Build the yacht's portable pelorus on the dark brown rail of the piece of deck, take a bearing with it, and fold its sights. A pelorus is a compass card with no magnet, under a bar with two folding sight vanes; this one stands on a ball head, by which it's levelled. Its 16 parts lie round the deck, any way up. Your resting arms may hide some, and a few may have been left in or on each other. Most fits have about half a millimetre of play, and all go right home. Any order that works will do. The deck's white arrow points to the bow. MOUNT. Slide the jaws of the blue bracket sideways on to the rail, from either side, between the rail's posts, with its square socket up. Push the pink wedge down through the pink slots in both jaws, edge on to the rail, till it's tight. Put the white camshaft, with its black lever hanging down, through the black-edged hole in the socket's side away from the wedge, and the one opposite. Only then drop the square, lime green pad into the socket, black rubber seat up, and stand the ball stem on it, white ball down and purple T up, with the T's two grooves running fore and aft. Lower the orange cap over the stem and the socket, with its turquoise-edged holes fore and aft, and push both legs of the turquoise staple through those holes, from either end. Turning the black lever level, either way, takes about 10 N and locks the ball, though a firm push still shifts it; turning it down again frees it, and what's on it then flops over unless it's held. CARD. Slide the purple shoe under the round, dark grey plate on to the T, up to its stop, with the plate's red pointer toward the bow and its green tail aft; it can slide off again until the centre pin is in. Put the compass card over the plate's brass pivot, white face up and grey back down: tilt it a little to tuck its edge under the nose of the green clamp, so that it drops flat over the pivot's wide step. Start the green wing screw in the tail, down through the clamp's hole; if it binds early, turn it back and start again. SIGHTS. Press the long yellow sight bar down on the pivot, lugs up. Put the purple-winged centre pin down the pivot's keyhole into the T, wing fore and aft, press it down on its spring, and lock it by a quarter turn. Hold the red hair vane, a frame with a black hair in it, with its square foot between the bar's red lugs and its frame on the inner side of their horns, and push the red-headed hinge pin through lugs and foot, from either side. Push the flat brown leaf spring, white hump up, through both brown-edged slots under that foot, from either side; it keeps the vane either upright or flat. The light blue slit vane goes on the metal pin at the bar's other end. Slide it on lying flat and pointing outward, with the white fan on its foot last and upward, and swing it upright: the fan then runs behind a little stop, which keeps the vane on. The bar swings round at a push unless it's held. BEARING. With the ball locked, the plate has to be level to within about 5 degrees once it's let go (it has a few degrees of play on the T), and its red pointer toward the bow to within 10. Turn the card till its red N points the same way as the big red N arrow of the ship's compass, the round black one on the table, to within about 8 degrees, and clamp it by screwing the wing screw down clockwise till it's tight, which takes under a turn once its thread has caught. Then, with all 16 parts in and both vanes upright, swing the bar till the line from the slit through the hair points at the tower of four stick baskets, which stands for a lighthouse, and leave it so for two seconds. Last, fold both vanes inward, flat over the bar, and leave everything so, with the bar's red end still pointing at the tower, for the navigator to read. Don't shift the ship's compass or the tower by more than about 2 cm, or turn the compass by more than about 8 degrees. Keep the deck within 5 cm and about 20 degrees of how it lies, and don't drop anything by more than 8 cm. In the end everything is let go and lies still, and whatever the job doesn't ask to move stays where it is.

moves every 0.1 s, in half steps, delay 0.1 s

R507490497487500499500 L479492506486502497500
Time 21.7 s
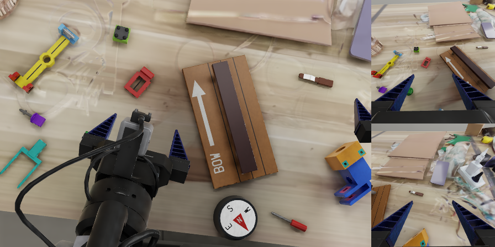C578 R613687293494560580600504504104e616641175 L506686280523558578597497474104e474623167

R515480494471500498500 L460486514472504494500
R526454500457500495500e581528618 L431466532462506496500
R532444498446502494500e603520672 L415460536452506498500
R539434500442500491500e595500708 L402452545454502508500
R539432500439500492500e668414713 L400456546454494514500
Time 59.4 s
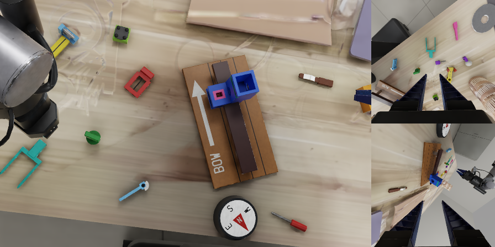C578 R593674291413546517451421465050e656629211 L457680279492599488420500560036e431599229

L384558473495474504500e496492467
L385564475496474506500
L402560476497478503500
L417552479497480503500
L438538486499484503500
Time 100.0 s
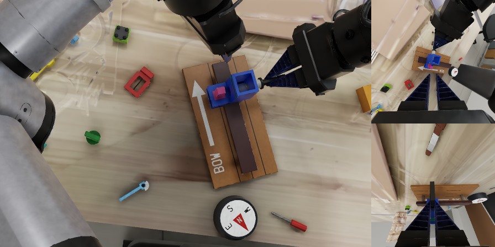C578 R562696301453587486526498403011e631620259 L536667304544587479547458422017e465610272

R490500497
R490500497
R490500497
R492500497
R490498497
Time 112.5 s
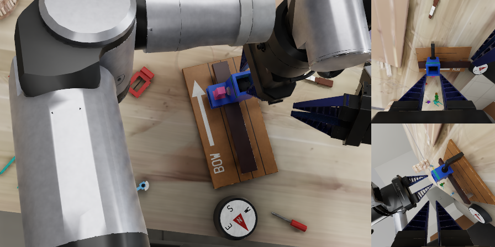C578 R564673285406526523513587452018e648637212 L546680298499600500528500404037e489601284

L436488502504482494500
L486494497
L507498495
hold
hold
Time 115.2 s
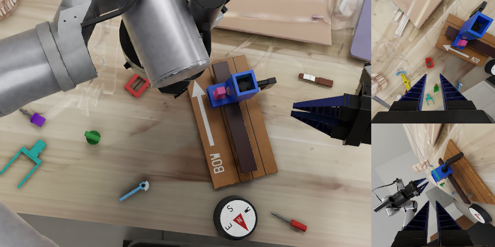C578 R564673285406526523513587452018e648637212 L506680301508599514566505425037e448605260

L382520501511464489500
L380522502509464490500
L382524500509464490500
L379526503509464490500
L378528501507464491500
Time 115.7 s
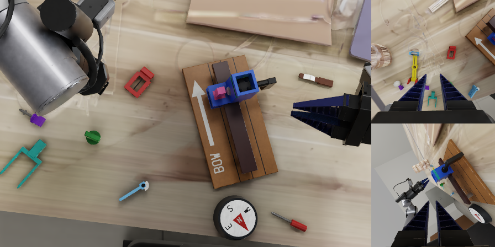C578 R564673285406526523513587452018e648637212 L476685302512596527586503450037e432591240

L376530502508462493500
L377532504510464492500
L379536503510464492500
L377536504508464493500
L393532502508468493500
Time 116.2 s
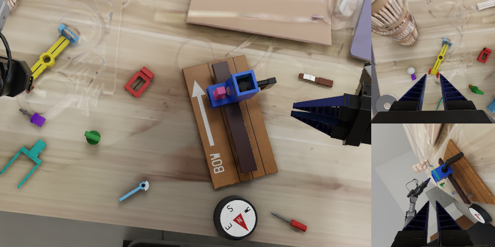C578 R564673285406526523513587452018e648637212 L446693304511592538598497479037e429583231

L405530503508472493500
L430524502505480496500
L446514504504484499500
L475506503504492499500
L490502502
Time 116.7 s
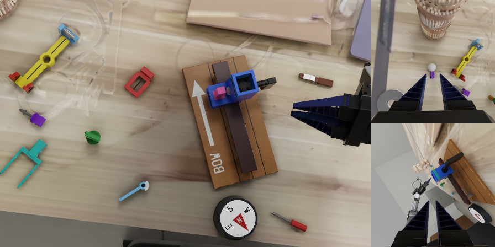C578 R564673285406526523513587452018e648637212 L428699304507590544600493498037e429589228

hold
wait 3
L503512507500498504500
L503524514501496508500
L508518510
L507516508500500504500
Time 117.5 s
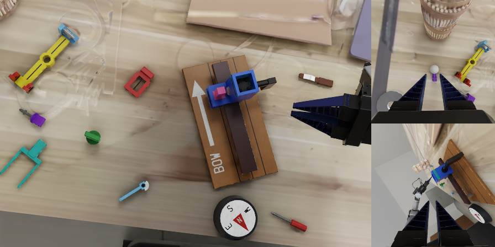C578 R564673285406526523513587452018e648637212 L427702306503589545600497500037e429591229

L504518509500500506500
L505520507
L501516504499498503500
L499510503
L501508504
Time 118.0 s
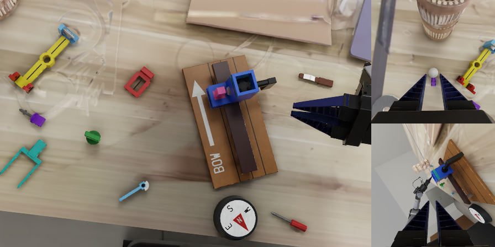C578 R564673285406526523513587452018e648637212 L428706308500589545600500501037e430596230

L499510503
L499512503
L498508501
L498506501
L501508502
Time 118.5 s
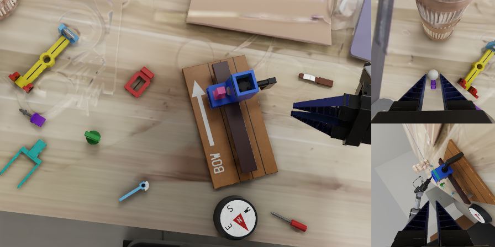C578 R564673285406526523513587452018e648637212 L428708309499589545600500501037e431598231

L500506500501500502463
L499502498501500502463
L501500497500500500474
L502500499500500500474
L502502499500500500474
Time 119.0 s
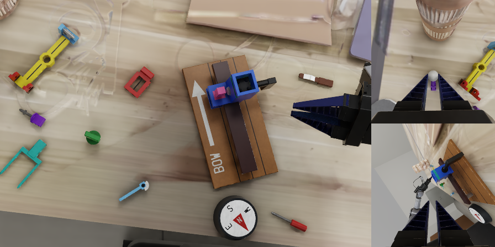C578 R564673285406526523513587452018e648637212 L428709309498589545600501501027e431599231

hold
hold
hold
hold
R473504498507496486512 L502480499
R446508494515490473512 L504458499
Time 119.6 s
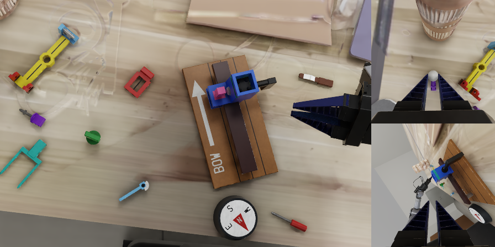C578 R564673285407528523514587453020e648636214 L428708309499589545600501501027e431598231

R410504484524482458507 L536438492491490488490
R389508481531478447500 L574432479482478475490
R381500476533474448500 L600436475479472469490
R427496484522482470500 L562464484487484484490
R420496482520482468500 L568468482486484480490
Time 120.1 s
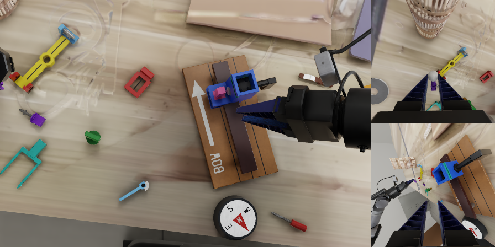C578 R541676283421558520553581475029e645634228 L442695304507593535597486518027e429586232

R418512487522486457500 L594464476479472469490
R396492481526480462500e382520577 L617460475477468464490
R432506486517486467500e403512554 L619472470474466463490
R449504490512490476500 L619478470474466463490
R480506497506494487500 L624486470474466463490
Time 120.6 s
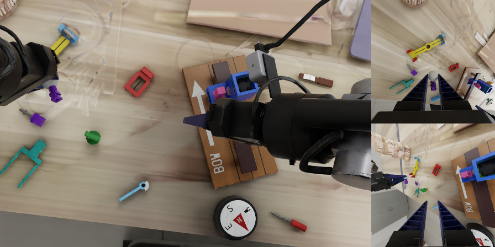C578 R522677280440576523578563496029e626637243 L468687297527594520581466548027e430585233

R492502497 L623490468474466463490
R505504502 L622502467474466463490
R503504503 L620512467474466463490
R503504503 L605518471478470466490
R503502503 L589520475480476471490
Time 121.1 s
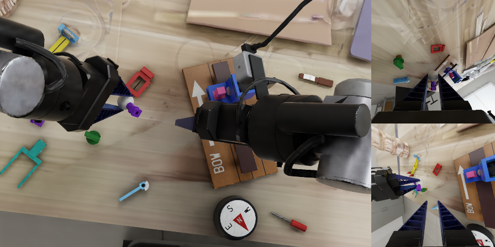C578 R520678279442578523580560498029e622636246 L500688289553584512547459578027e431596233

L564518483486482480490
Re508492510 L546514490490486487490
Re508492510 L520506496495492493490
L504502499
L497500503
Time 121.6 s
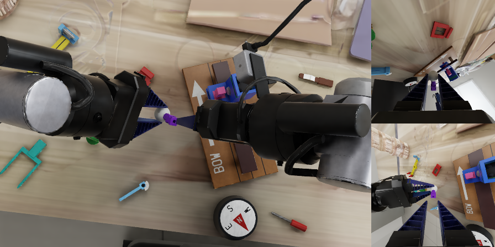C578 R521678279442578523580560499029e622635247 L513691285563577511531462587027e433605232

L497500503
hold
hold
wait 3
R493512503499502498500
R487522505499502496500
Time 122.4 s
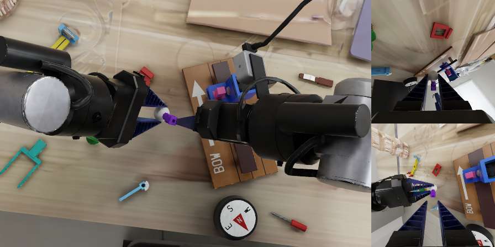C578 R521679280442578524580560498029e622635247 L513691285563577512530462587027e433605232

R482520503
R484514504499500498500
R486512503
R486508501
R491504499e498492512
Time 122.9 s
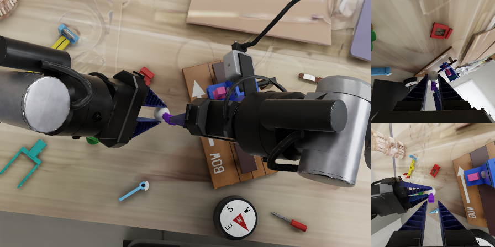C578 R518683281444580523582558496029e619636248 L513691285563577512530462587027e433605232

R491504499e499490513
R494508502
R493510503
R490508502
R491502499
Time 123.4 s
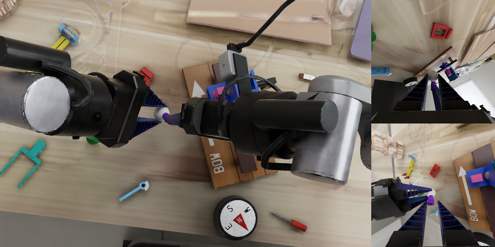C578 R517685282445580523582558496029e618635249 L513691285563577512530462587027e433605232

R495500498
R495498498
R495498498
R495498498
R495498498
R495498498
hold
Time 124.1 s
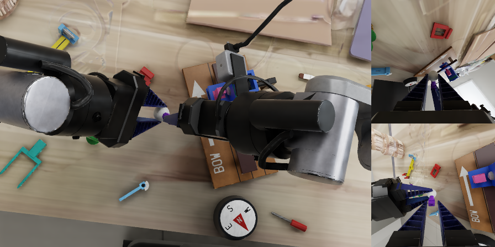C578 R516686282444580523581558497029e618635249 L513691285563577512530462587027e433605232

hold
hold
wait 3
R500500500500500500471
R500500500500500500471
R500500500500500500484
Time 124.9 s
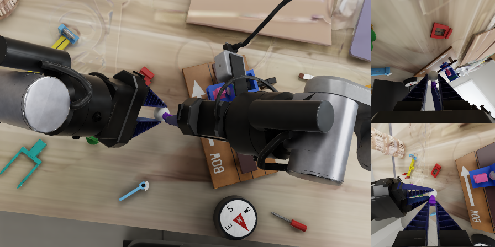C578 R516685281444580523581558497016e617635249 L513691285563577512530462587027e433605232

R500500500500500500485
R500500500500500500485
R500500500500500500485
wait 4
L500500500500500500514
L500500500500500500511
L500500500500500500509
hold
hold
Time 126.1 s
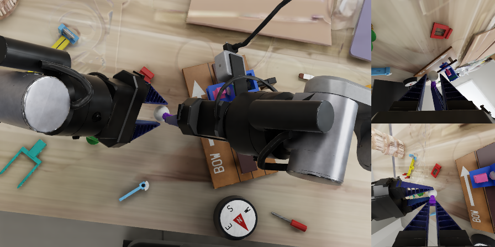C578 R516685281444580523581558497016e617635249 L513691285563577512530462587037e433604232

hold
L488486498
L474470495
L468464491
L470464488
L484480491
L496494495
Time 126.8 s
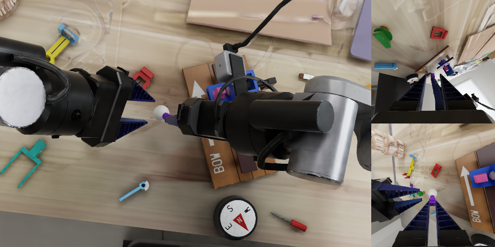C578 R516685281444580523581558497016e617635249 L506684285563577512530461587037e430597230

L502500495
L500500496
L500500496
L500502496
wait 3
R517488506490514497490 L506482504512512502500
R536476509481528495490 L512462508522524502500
R554454517471546492490 L517436517538536502500
R571446521461558489490 L522422517546546503500
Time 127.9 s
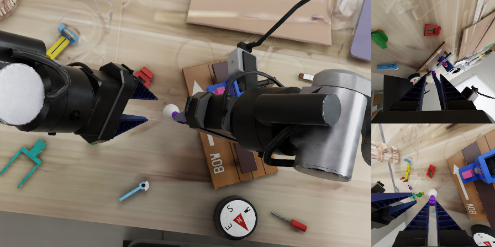C578 R521683282451584522582554478016e617634250 L508678285563576513541452578037e430593230

R573438527460562492490 L524418518549550504500
R573440527462562491490 L523420515547550505500
R566446532460560490490e505456545 L522422511546550508500
R560450537458560491490e508444553 L521424509547550509500
R562466559459562488490 L517434506542542509500
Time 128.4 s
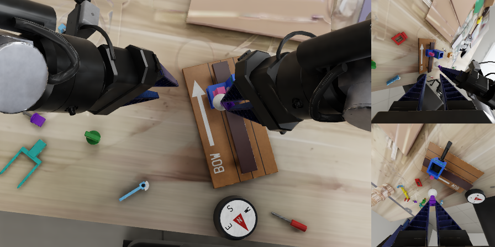C578 R539670287468594509557526422016e617629256 L513658289566573516569432525037e429585231

R551476564455560490490 L515444505536536509500
R529502547467542494490 L510460503526528507500
R514524529484522498490e509474518 L508470503519520505500
R504530511494510500490e522478511 L504486500510510503500
R513526510 L503494501
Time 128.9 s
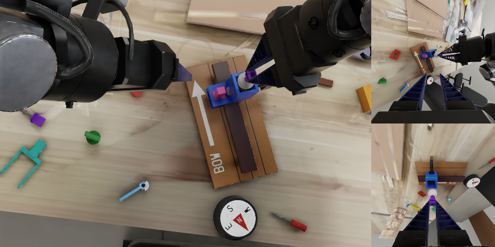C578 R547669297474596493525499403016e616620264 L516647290566573517575435489037e429580231

R505514502
R503504503
R503500503
R503500503
R503500503
R503500503
R503500503
hold
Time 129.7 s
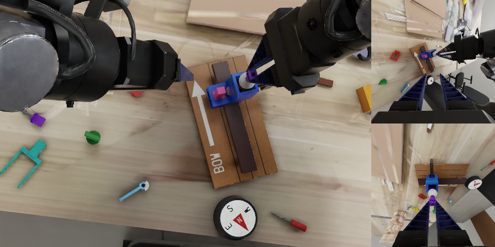C578 R548672297475596493524499403016e618619264 L516647290566573517575435488037e429580231

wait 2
R501504502
R503508501500498500490
R504512500
R504514500e516482509
R502514499e519478510
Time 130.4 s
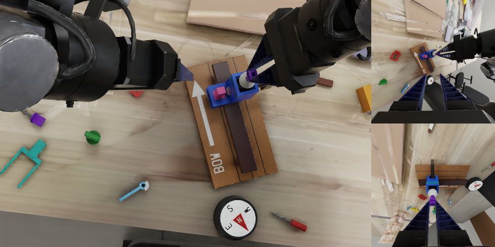C578 R548673298474596493525499403016e618619264 L516647290566573517575435488037e429580231

R505512502
R500510500
R500510500
R500508500
R499508498
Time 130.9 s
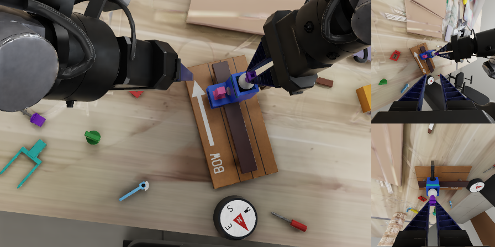C578 R548676298475597493525500403016e620617265 L516647290566573517575435488037e429580231

R499508498e506492504
R499510498e506492504
R503508501
R500506500
R500504500
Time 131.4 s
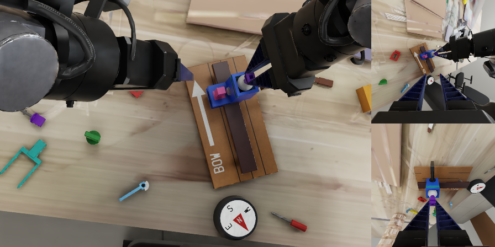C578 R548678298475596493525499403016e621616265 L516647290566573517575435488037e429580231

R500506500
R500504500
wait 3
R500500500
hold
R500498500
R500496500
hold
R499498498500500500514
R499498498500500500508
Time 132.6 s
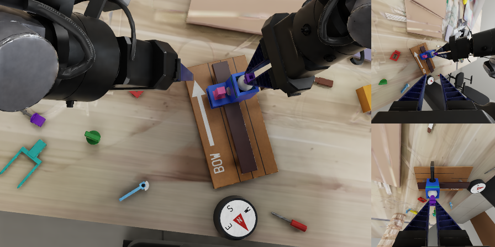C578 R548678298475596493525499403016e621616265 L516647290566573517575435488037e429580231

R500498500500500500506
R500498500
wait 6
R507478502
R512458504
R556466510512470497500
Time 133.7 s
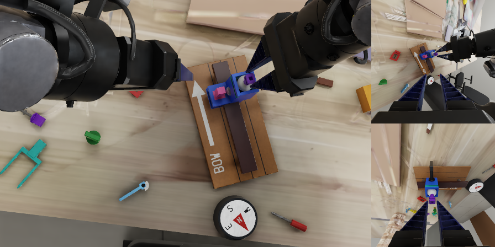C578 R549675298475596492525499403024e623615265 L516647290566573517575435488037e429580231

R599486510521440494500
R625508511524430490500
R625522506522428489500
R625534500517428489540
R622538499515430488540
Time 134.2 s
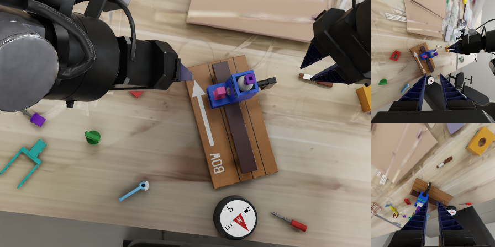C578 R575674301483599499574511433030e637610262 L516647290566573517575435488037e429580231

R621546495510432487530
R621550495508430488511
R617558492506434487500
R617566490504436488500
R596564488500446489500
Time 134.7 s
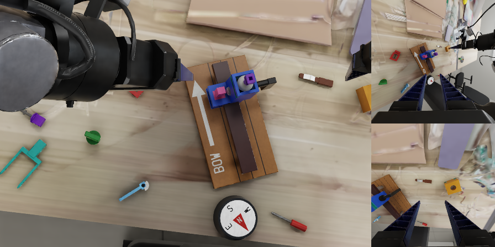C578 R605686300494600501600506494066e649607255 L516647290566573517575435488037e429580231

R585560488498456490500
R559546492499466492500
R549534493500478494500
R525518497499488498500
R514508497
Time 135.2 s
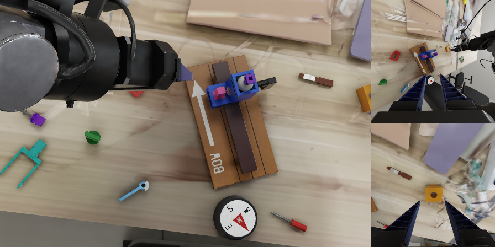C578 R621697298500600500596500527066e653608251 L516647290566573517575435488037e429580231

R504504499
R501504497
R501504497
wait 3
R500516500
R498530501
R493524498
R494520500502498499500
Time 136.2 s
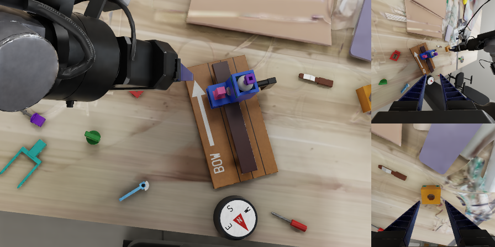C578 R622701298501600500596500527066e653609250 L516647290566573517575435488037e429580231

R494522502
R492526497
R496520500
R496514500
R496512500
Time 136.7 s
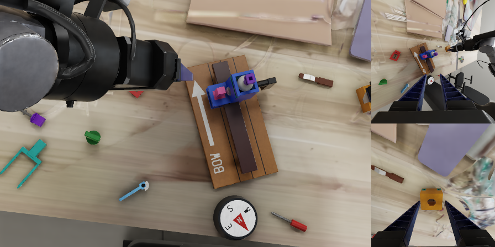C578 R622706299501600501596499528066e651612250 L516647290566573517575435488037e429580231

R496512500
R496514500
R496512500
R495510498
R496506500500500500460
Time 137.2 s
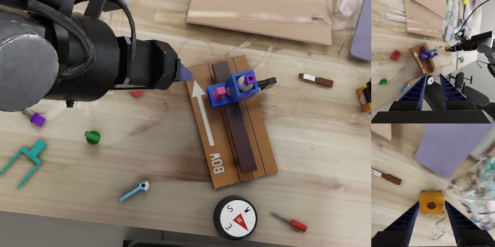C578 R622709299501600501596499528066e650613250 L516647290566573517575435488037e429580231

R496504500500500500460
R496502500500500500460
R496502500500500500460
R496502500501498502460
R496502500
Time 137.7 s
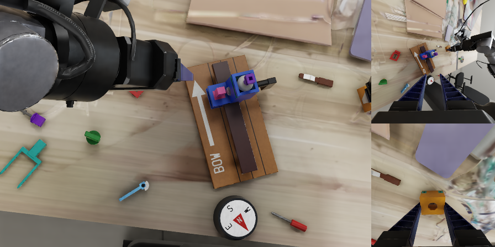C578 R622709299501600501596499528054e650613250 L516647290566573517575435488037e429580231

R496502500
R495502498
R495502498
R496502500
R496502500
R496502500
R496502500
R495482498
R495462498
R471436503
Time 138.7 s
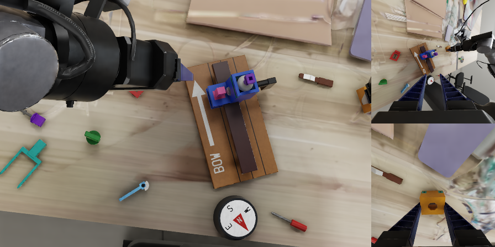C578 R622707298501600501596499528054e650612251 L516647290566573517575435488037e429580231

R442420506500502500490
R413418504
R401424505
R393430502
R394432503
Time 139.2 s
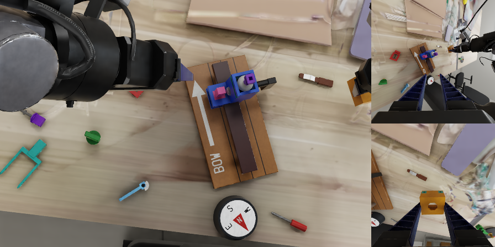C578 R605689298501600500597499526054e647608257 L516647290566573517575435488037e429580231

R393436502
R391438502503500501490
R390440500
R390442500
R391446502e416454544
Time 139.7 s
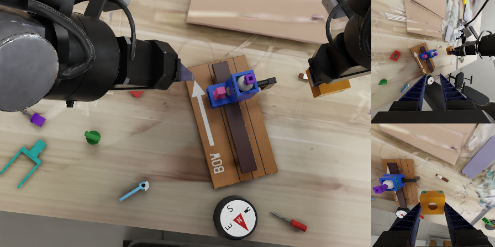C578 R579674298501600501597499526054e630604268 L516647290566573517575435488037e429580231

R390450500e410446540
R391456502501500497490
R388462499
R425492500
R461518500e465484503
